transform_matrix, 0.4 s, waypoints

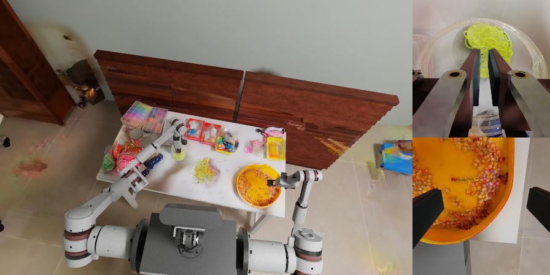R 393 -410 137, 23 1 -97, -3 -100 -2, 78. L 597 161 58, 0 -1 -100, -99 -13 0, 8. Camera -104 -37 1333, 54 3 -84, 9 -100 3
right matrix: 0.972 -0.033 0.233 0.393 -0.037 -0.999 0.011 -0.410 0.232 -0.019 -0.972 0.137; gripper: 0.078
left matrix: 0.134 -0.991 -0.002 0.597 -0.991 -0.134 -0.011 0.161 0.011 0.003 -1.000 0.058; gripper: 0.008

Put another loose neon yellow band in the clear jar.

right matrix: 0.972 -0.034 0.234 0.393 -0.038 -0.999 0.011 -0.410 0.233 -0.019 -0.972 0.137
left matrix: -0.092 -0.996 0.003 0.589 -0.996 0.092 -0.006 0.164 0.006 -0.004 -1.000 0.150; gripper: 0.031
